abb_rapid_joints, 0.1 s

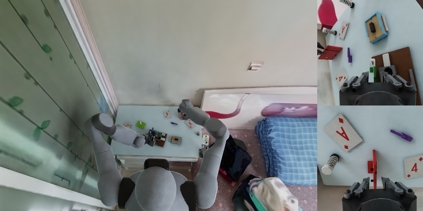R joints 32 69 -97 57 -40 30 -29, 728 -183 80, 43 3 -90, -6 100 1, 30. L joints -47 -67 124 -109 -45 13 -21, 493 15 78, 49 -46 -74, -71 29 -65, 27. Camera -103 -24 1396, 56 3 -83, 3 -100 -2
T_ROB_R: MoveAbsJ [31.7,69.2,-96.9,57.3,-39.7,29.9,-28.8], vmax, fine, tool0;
T_ROB_R: g_MoveTo 29.7;
T_ROB_L: MoveAbsJ [-46.7,-67.4,123.8,-109.1,-45.4,13.4,-21.3], vmax, fine, tool0;
T_ROB_L: g_MoveTo 27.4;

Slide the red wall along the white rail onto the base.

T_ROB_R: MoveAbsJ [31.3,70.2,-98.4,55.9,-39.2,29.7,-27.5], vmax, fine, tool0;
T_ROB_R: g_MoveTo 30.4;
T_ROB_L: MoveAbsJ [-45.9,-68.0,123.9,-107.8,-45.3,12.8,-21.0], vmax, fine, tool0;
T_ROB_L: g_MoveTo 26.3;
